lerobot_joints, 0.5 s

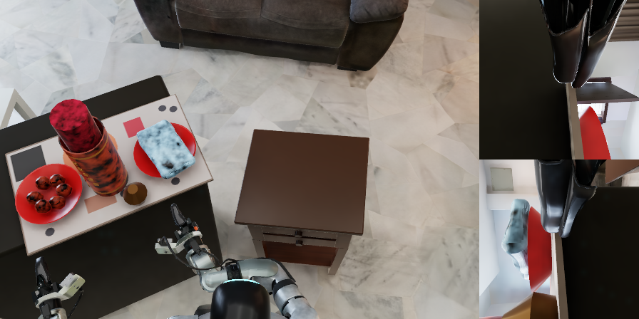R joints -72 15 73 11 -42 70 15, 319 193 1000, 86 52 0, 0 0 -100, 0. L joints 29 53 66 28 32 -42 -10, 163 518 997, 90 44 1, -1 1 100, 0. Camera -102 -10 2057, 48 3 -88, 3 -100 -1
{"right_j1.pos": -71.5, "right_j2.pos": 15.0, "right_j3.pos": 73.0, "right_j4.pos": 10.8, "right_j5.pos": -42.0, "right_j6.pos": 70.1, "right_j7.pos": 14.7, "right_grip.pos": 0, "left_j1.pos": 29.2, "left_j2.pos": 52.6, "left_j3.pos": 66.4, "left_j4.pos": 28.3, "left_j5.pos": 31.9, "left_j6.pos": -41.6, "left_j7.pos": -9.8, "left_grip.pos": 0}

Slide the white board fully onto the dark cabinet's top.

{"right_j1.pos": -71.4, "right_j2.pos": 14.3, "right_j3.pos": 75.3, "right_j4.pos": 7.1, "right_j5.pos": -43.3, "right_j6.pos": 73.5, "right_j7.pos": 16.4, "right_grip.pos": 0, "left_j1.pos": 30.8, "left_j2.pos": 50.8, "left_j3.pos": 67.9, "left_j4.pos": 26.1, "left_j5.pos": 30.8, "left_j6.pos": -41.9, "left_j7.pos": -10.5, "left_grip.pos": 0}
